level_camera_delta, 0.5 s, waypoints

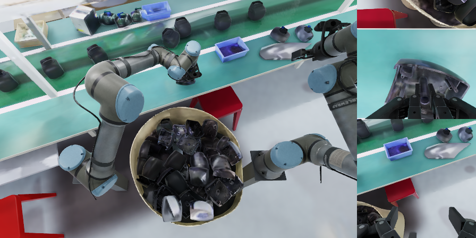R 541 673 614, 0 88 47, 100 0 1, 88. L 48 1013 782, -8 98 19, -93 -1 -36, 18. Camera 1098, 0 90 43, 100 0 0

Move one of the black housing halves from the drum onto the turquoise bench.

L500527499500500500487
